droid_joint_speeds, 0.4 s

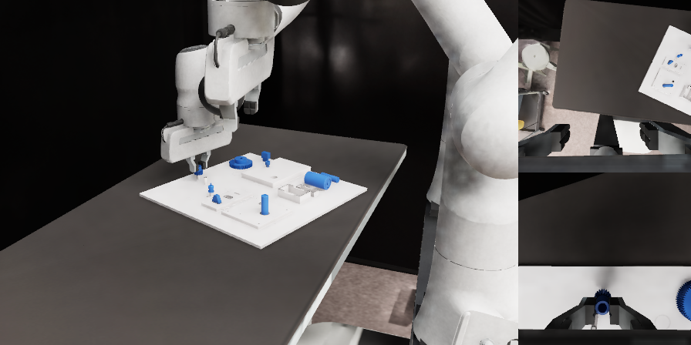R joints 2 38 3 -112 -3 149 77, 610 -191 42, 0 0 -100, -41 -91 0, 14. L joints 1 -38 0 -157 1 120 44, 335 261 316, 1 1 -100, 4 -100 -1, 78. Camera 75 988 530, 29 -89 -37, -95 -31 0

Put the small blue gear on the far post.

[0.00, 0.06, -0.01, 0.02, 0.00, 0.04, 0.00, 1.00, 0.00, 0.00, 0.00, 0.00, 0.00, 0.00, 0.00, 0.00]
